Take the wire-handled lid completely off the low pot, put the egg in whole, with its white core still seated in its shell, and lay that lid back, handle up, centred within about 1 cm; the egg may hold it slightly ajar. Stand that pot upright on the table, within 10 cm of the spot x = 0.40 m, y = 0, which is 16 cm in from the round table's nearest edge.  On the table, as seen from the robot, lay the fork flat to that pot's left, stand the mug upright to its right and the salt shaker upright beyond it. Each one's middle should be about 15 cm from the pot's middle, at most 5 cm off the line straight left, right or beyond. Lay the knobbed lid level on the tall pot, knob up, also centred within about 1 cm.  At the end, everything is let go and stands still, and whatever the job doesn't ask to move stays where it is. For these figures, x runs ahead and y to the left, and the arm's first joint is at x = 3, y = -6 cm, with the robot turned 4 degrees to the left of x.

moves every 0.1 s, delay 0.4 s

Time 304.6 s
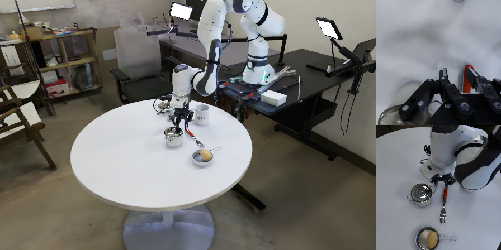C532 R488692552499600501588500547040e545535588

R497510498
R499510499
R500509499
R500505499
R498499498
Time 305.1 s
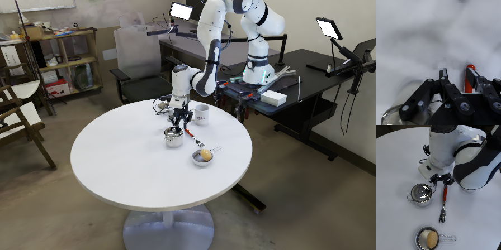C532 R487692552499600500588501547040e545536588

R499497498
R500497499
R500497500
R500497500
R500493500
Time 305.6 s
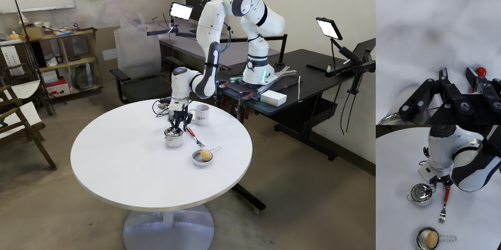C532 R487695551500600501588500548040e544538588

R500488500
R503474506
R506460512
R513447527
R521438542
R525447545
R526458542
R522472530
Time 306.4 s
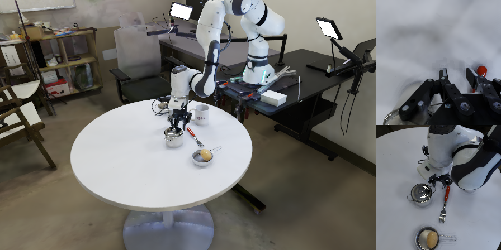C532 R486691552499600500588501548040e545535590

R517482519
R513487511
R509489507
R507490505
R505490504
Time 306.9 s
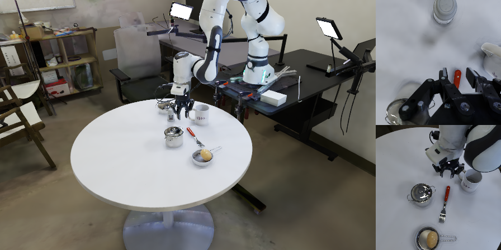C532 R490679563500600500588500547040e548523596

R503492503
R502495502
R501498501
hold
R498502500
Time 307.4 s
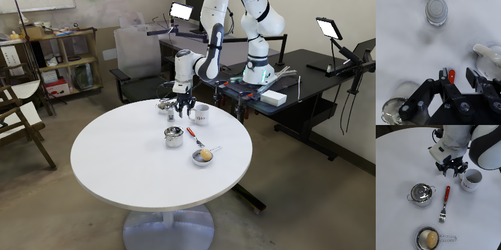C532 R492677564501600500588499547040e550521597

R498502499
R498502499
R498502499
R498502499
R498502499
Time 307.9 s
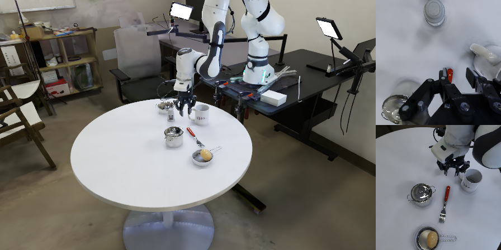C532 R493676565500600500588500547040e551519598

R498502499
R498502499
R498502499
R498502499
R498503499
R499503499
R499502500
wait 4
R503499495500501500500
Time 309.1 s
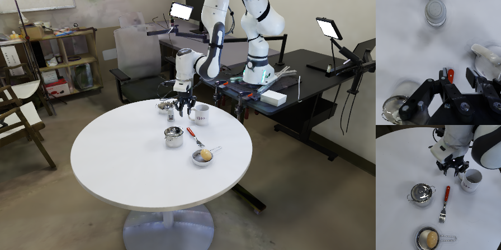C532 R492677565500600500588500547040e551520597

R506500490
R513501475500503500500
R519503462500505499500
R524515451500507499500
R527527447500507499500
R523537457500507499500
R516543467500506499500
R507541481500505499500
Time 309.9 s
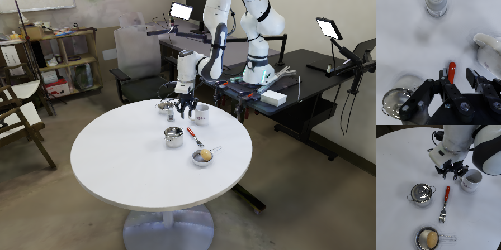C532 R496677556499600500589501546040e552522593

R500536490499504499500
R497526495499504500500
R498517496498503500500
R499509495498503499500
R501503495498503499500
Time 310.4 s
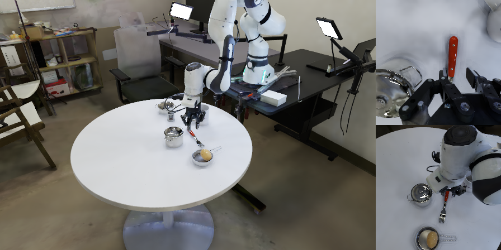C532 R503690545500600502591499542040e553530584

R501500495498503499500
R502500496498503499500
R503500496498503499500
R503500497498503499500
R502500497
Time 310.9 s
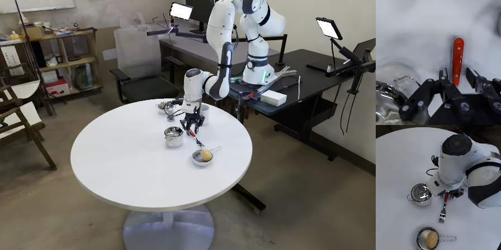C532 R502694545499600502591500542040e551535582

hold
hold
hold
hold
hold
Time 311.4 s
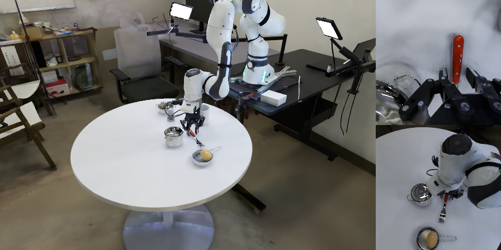C532 R502694544500600500592500540040e551535583

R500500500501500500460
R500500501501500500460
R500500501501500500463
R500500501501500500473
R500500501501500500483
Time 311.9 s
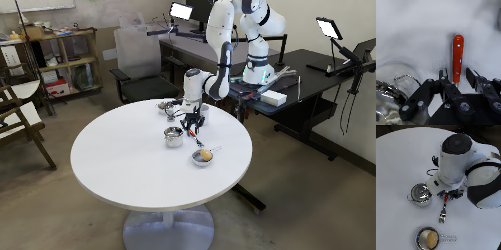C532 R502694544500600500592500539038e551535583

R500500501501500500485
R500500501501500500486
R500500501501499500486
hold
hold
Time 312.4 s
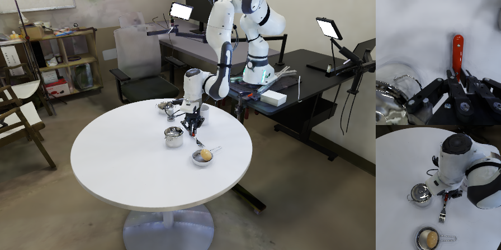C532 R502694544500600500592500539015e551535583

hold
hold
hold
hold
R500495500
R500490500
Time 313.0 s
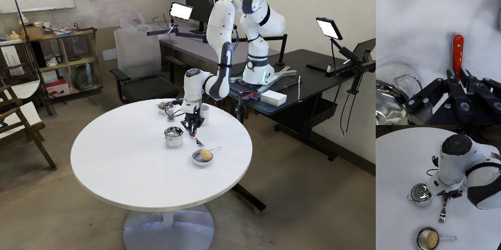C532 R502694544500600500592500540015e551535582

R503480501500502500490
R506470501499504500490
R519471503499515500490
R533475507499525499490
R553482512500539499490
R566487515500550500490
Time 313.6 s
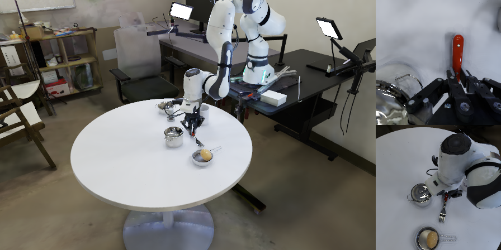C532 R502693544500600501592500539015e553534582

R573489517500557501490
R575488519500560502490
R573487521500561503490
R570486521500561503490
R561489519499554503490
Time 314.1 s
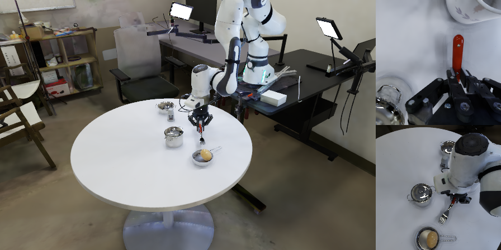C532 R518690545502600501600498491015e562528580

R552492517499547503490
R533501514499533502490
R518509512499522502490
R504511509499513502490
R497512508500508502490
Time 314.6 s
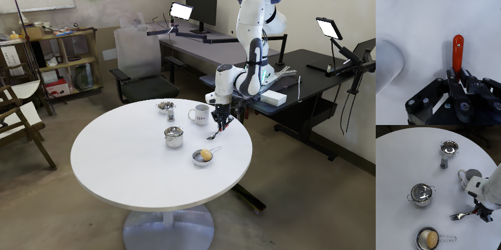C532 R545690550502600501569500427015e574525576

R494508506500505502490
R495504502499503502490e489505501
R497501500499502502490e491502502
R498499501
R497499501
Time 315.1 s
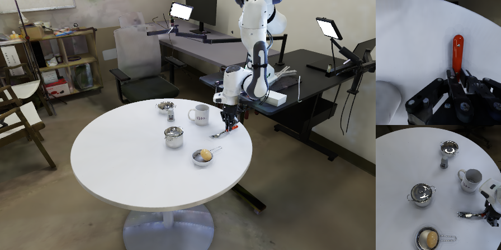C532 R550694553502600501555500416015e573527575

R497499502
R498499503
R499499503
R500499503
R500499502
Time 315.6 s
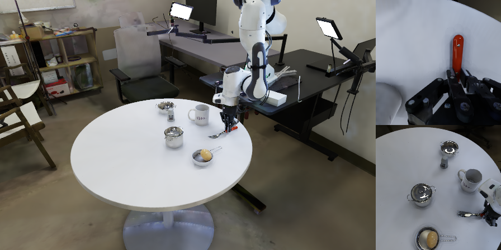C532 R550694552501600500553500415015e571528575

R501499501
hold
hold
hold
hold
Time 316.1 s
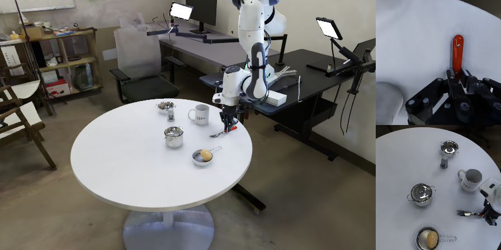C532 R549694553500600500553500415015e570528575

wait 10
R500498500500500500520
R500498500500500500520
R500499500500500500520
R500499500500500500510
hold
hold
hold
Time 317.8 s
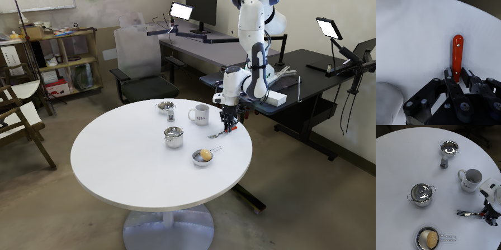C532 R549694553500600500553500415033e571528575

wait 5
R500496500
R500491500
R500476501
R499463502
R489445508
R480432515
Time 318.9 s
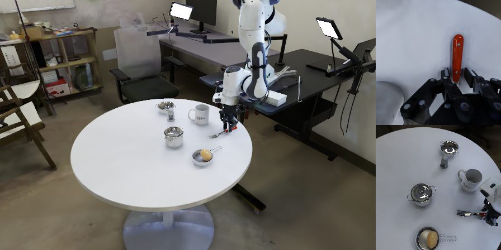C532 R549693553500600500553501415034e573526576

R465426526
R455426535
R451437539
R450448539
R462467529
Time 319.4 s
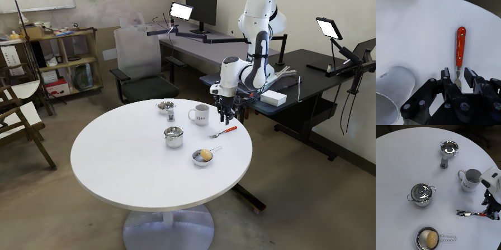C532 R541677556498600501554502416034e580515583

R472482519
R486493507
R492499501500496500500
R494500499500496500500
R493500498500496501500
